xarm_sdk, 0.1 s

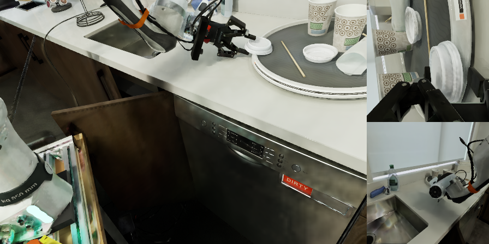R 737 152 803, 71 -60 -37, -29 24 -93, 51. Camera 274 -494 1207, 20 72 -67, 90 -41 -17
arm.set_servo_cartesian([737.3, 152.4, 803.2, -112.0, 0.0, -130.3])
arm.set_gripper_position(496)

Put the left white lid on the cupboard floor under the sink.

arm.set_servo_cartesian([735.6, 153.0, 804.8, -111.9, 0.0, -130.3])
arm.set_gripper_position(492)
